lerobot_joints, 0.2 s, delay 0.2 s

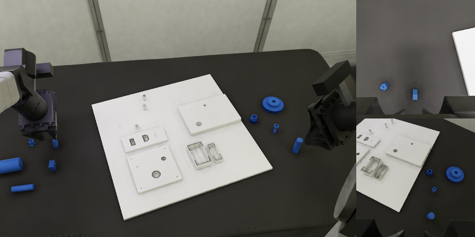R joints -39 87 67 -56 -43 -68, 284 -374 125, 57 41 -71, 57 -82 -1, 32. L joints -2 115 91 -41 0 -1, 441 236 63, 42 -1 -91, -2 -100 0, 28. Camera -121 -5 711, 66 -10 -75, -16 -99 -1
{"right_j1.pos": -39.3, "right_j2.pos": 86.8, "right_j3.pos": 67.2, "right_j4.pos": -55.9, "right_j5.pos": -42.7, "right_j6.pos": -68.4, "right_grip.pos": 43, "left_j1.pos": -1.8, "left_j2.pos": 115.2, "left_j3.pos": 90.6, "left_j4.pos": -40.9, "left_j5.pos": -0.1, "left_j6.pos": -0.8, "left_grip.pos": 38}

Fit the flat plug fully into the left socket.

{"right_j1.pos": -39.3, "right_j2.pos": 86.8, "right_j3.pos": 67.2, "right_j4.pos": -55.9, "right_j5.pos": -42.7, "right_j6.pos": -68.4, "right_grip.pos": 42, "left_j1.pos": -1.9, "left_j2.pos": 117.9, "left_j3.pos": 90.3, "left_j4.pos": -38.0, "left_j5.pos": 0.0, "left_j6.pos": -0.5, "left_grip.pos": 38}
